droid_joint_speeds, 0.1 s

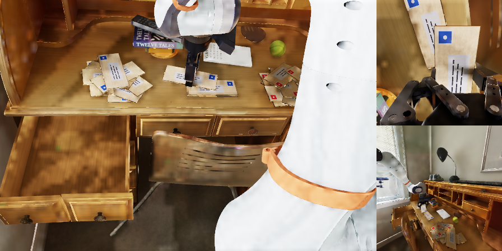R joints -10 29 3 -116 -3 145 -68, 598 -78 74, 0 -1 -100, -88 47 -1, 69. Camera -70 233 713, 58 -29 -76, -32 -94 11

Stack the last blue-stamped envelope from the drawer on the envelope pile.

[-0.27, 0.15, 0.05, 0.16, -0.04, -0.03, -0.65, 0.54]
